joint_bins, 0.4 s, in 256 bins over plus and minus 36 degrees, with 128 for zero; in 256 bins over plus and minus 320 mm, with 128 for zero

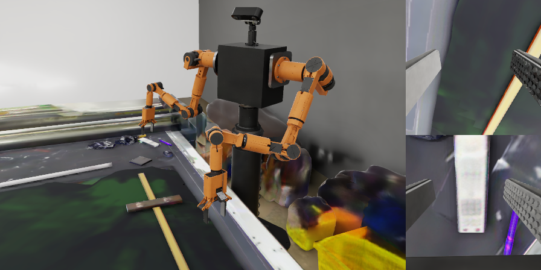R joints 90 -71 -5 -96 2 106 2, 46 -814 79, 1 -17 -99, -100 -6 0, 71. L joints -126 -86 127 -79 -24 105 -118, 552 288 143, 1 0 -100, 99 -15 1, 72. Torso joints 60. Base. Camera 1399 1070 899, -67 -66 -34, -71 71 0

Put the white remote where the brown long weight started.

128 126 129 130 128 122 127 254 128 128 128 128 128 128 128 255 128 128 128 128
